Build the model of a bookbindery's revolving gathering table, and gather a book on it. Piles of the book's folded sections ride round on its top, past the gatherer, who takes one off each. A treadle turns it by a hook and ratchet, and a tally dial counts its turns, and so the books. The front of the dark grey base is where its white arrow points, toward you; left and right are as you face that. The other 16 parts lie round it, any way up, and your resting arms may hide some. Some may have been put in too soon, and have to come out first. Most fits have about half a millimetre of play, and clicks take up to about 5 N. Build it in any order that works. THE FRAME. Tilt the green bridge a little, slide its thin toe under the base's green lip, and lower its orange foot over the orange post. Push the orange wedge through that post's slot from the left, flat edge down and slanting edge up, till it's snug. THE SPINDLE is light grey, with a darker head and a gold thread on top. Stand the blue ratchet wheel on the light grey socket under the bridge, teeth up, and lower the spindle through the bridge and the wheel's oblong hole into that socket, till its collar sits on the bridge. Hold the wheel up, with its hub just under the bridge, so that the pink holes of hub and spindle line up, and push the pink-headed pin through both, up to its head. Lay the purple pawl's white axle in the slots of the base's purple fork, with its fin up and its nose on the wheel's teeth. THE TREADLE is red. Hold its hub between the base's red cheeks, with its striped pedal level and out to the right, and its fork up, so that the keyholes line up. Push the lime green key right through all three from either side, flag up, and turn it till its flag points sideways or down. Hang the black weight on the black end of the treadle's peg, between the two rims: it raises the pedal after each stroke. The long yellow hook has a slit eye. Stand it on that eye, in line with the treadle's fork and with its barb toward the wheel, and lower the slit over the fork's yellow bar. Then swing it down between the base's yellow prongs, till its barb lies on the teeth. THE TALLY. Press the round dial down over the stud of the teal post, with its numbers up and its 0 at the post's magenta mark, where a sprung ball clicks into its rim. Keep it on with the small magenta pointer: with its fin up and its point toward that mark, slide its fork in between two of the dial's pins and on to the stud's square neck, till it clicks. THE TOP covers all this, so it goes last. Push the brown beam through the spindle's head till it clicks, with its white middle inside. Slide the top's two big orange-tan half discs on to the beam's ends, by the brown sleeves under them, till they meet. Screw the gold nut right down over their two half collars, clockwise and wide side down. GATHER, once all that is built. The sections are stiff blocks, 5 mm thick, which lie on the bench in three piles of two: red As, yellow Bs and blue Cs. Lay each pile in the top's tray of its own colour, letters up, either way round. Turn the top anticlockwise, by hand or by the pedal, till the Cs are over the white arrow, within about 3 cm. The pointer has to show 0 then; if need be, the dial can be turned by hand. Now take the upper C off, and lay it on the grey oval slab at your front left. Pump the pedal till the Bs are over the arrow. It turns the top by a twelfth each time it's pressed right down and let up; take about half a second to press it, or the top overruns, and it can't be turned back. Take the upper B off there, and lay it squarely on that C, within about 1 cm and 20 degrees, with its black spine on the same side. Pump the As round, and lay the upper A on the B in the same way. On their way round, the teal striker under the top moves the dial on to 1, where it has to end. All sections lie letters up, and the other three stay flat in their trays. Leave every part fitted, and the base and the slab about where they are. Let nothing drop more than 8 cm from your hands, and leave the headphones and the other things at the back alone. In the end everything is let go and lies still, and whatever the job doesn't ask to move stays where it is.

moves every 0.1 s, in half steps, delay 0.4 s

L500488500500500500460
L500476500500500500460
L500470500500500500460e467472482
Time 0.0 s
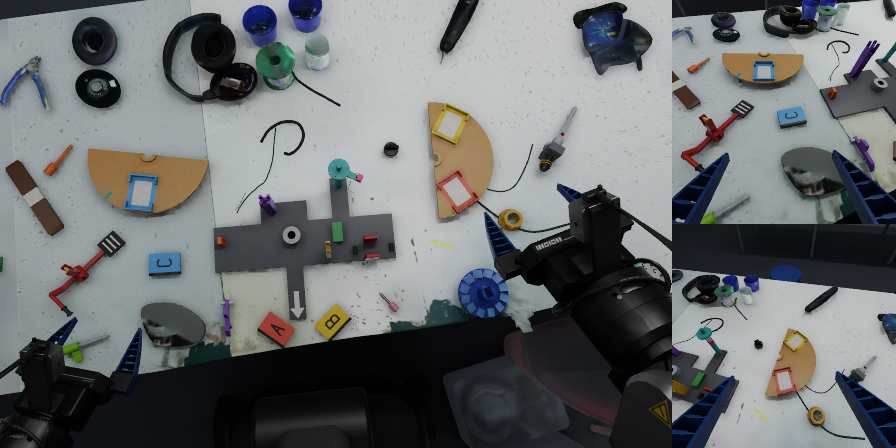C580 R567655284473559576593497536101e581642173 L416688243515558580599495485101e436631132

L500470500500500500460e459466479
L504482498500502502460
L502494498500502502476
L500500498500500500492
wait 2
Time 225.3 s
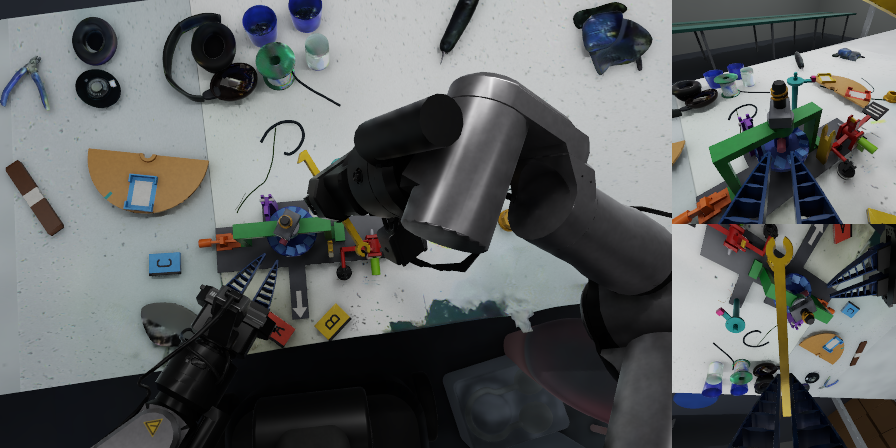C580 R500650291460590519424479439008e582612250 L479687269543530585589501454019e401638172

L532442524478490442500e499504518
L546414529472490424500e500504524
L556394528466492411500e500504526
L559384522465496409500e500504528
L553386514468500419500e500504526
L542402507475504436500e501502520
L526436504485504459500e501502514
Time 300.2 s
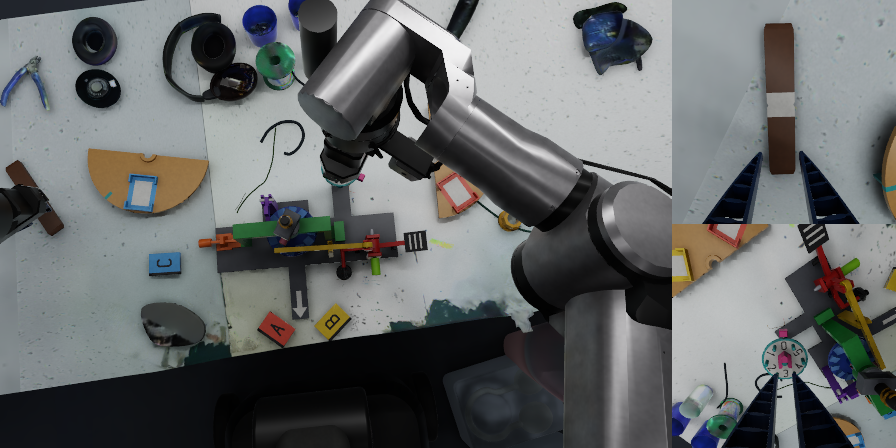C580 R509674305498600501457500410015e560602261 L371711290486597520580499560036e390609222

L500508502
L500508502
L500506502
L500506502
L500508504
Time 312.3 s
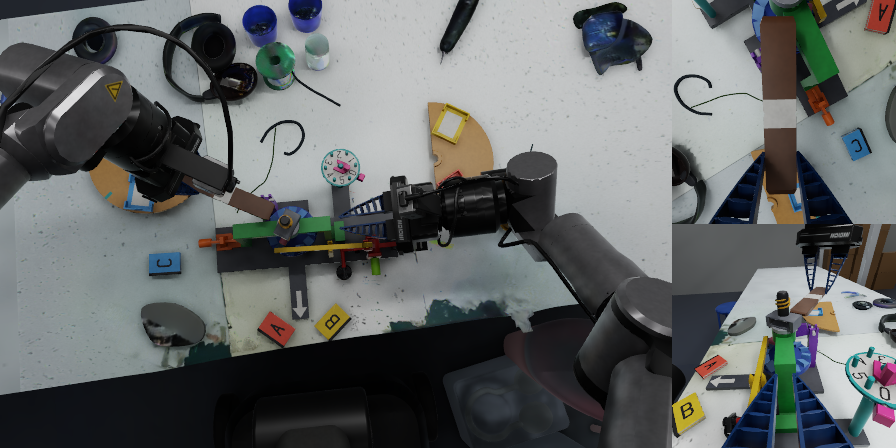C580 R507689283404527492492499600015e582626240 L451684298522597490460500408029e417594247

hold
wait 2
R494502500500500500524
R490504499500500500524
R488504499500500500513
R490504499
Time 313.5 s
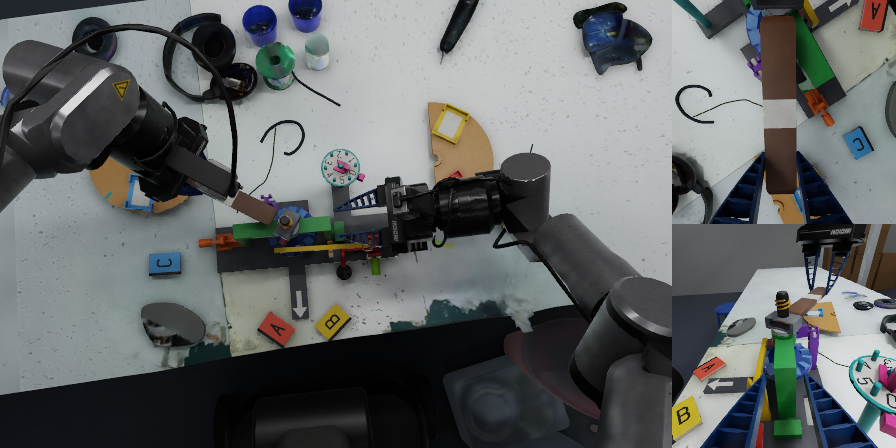C580 R505690283404527492492499600038e581627240 L452684298522597489456500410029e418593248

R490504499
R490504499
R490504499
R490504499
R492504499
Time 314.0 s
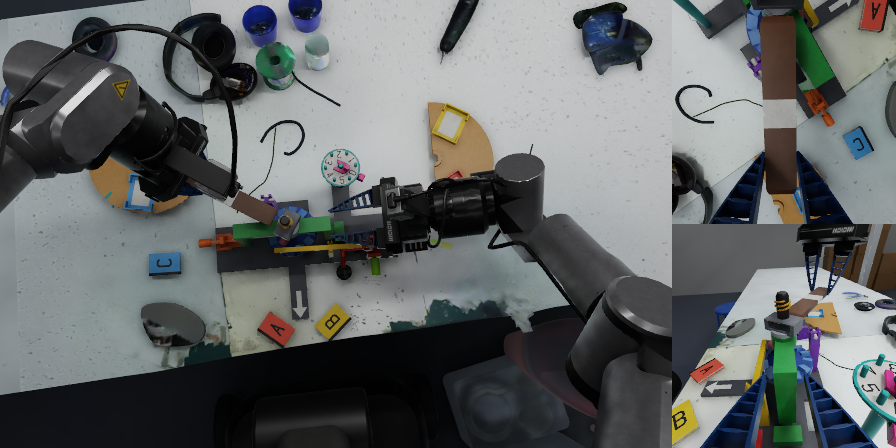C580 R503690283404527492492499600038e580627241 L452684298522597489456500410029e418593248

R494504500
R496502500
hold
hold
hold
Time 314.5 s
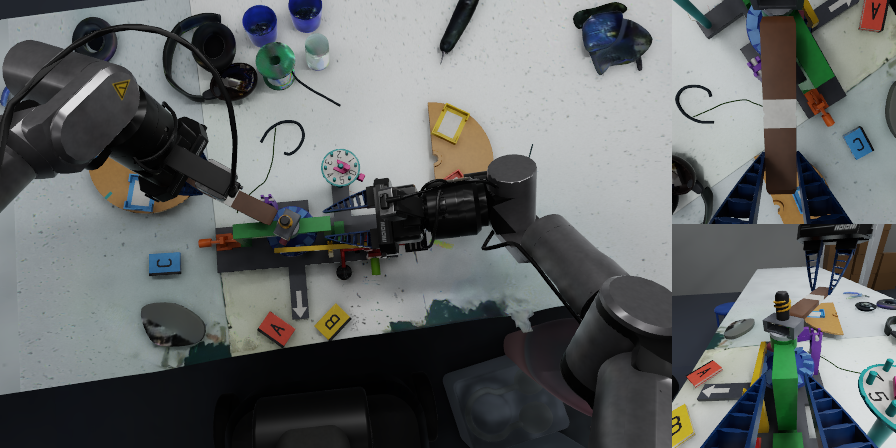C580 R501691283404527492492499600038e579628241 L452684298522597489456500410029e418593248

R500502500500500500472
R500500500500500500472
R500500500500500500484
R500500500500500500487
R500500500500500500487
R500500500500500500487
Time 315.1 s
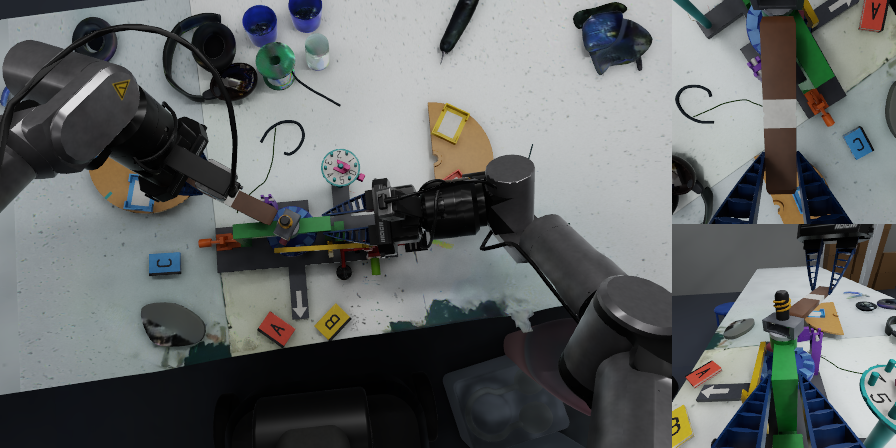C580 R500691283404527492492499600025e578628241 L452684298522597489456500410029e418593248

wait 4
L504500498
L506500498
L508500499500502500490
L508500499
L508500497
L508500497
L508500497
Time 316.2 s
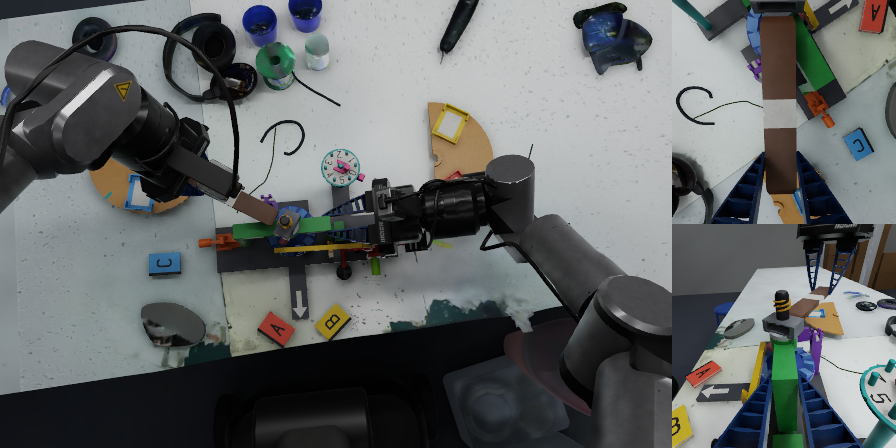C580 R500691283404527492492499600024e578628241 L453684298522597489456500410029e418593248

L504500498
L504500498
L504500498
L506500496
L504502498
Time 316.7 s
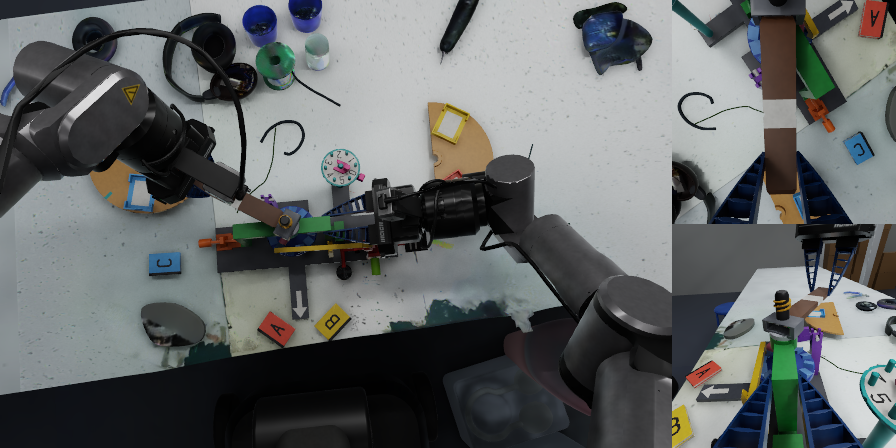C580 R500691283404527492492499600024e578628241 L455684297522597489455500411029e418593248

hold
Le502490502
Le502490502
hold
hold
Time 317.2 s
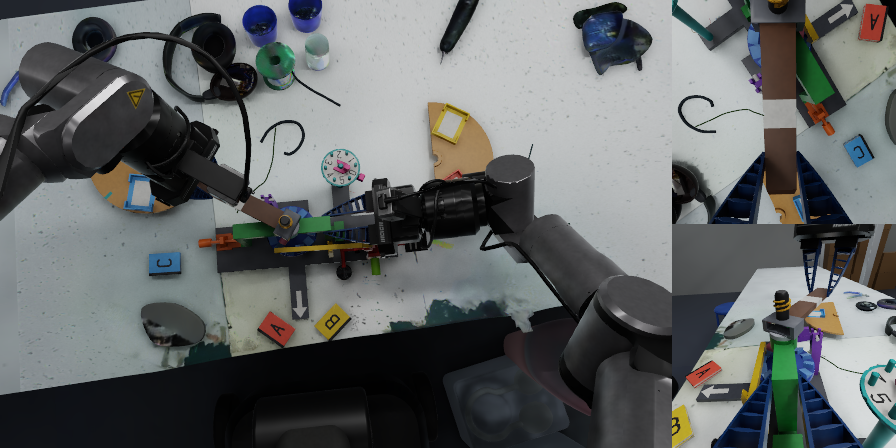C580 R500691283404527492492499600024e578628241 L456684296522597489455500411029e418593248

hold
hold
hold
hold
hold
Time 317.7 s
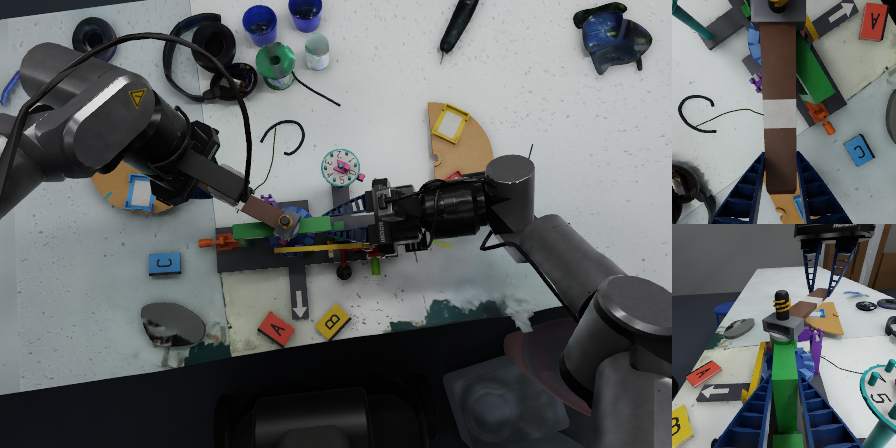C580 R500691283404527492492499600024e578628241 L456684297522597489455500411029e419592248

L504498500502502500490
L506498500502504500490
L506498500
L508500499
L508500499
